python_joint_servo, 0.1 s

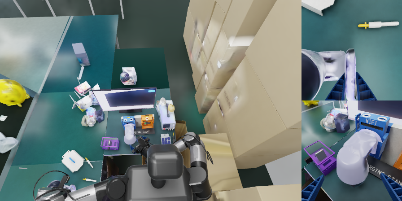R joints -71 -29 97 -118 11 69 7, 349 136 198, 66 58 -48, 64 -76 -5, 100. L joints 69 89 6 -77 -19 -38 8, 29 625 120, 24 -7 -97, -22 -98 2, 16. Camera -94 36 1450, 55 -3 -83, -5 -100 0
right.servo_j([-1.241, -0.508, 1.699, -2.062, 0.191, 1.200, 0.127])
right.gripper.move(0.100)
left.servo_j([1.200, 1.546, 0.100, -1.344, -0.335, -0.658, 0.142])
left.gripper.move(0.016)

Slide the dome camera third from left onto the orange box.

right.gripper.move(0.101)
left.servo_j([1.202, 1.548, 0.104, -1.342, -0.333, -0.658, 0.142])
left.gripper.move(0.000)
